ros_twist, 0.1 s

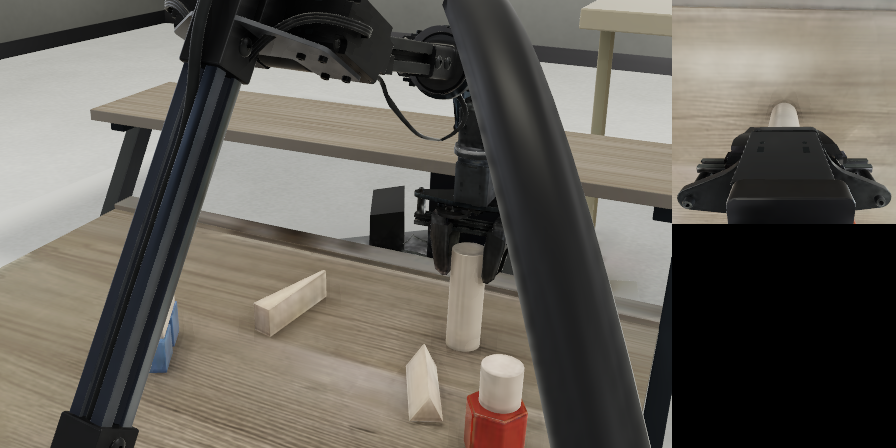R 420 -36 79, -1 0 -100, 2 -100 0, 29. Camera -190 -231 378, 82 43 -39, 46 -89 0

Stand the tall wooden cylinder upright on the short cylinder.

twist: {linear: {x: -0.015, y: 0.001, z: -0.035}, angular: {x: 0.00, y: 0.00, z: 0.00}}
gripper: {position: 0.000}
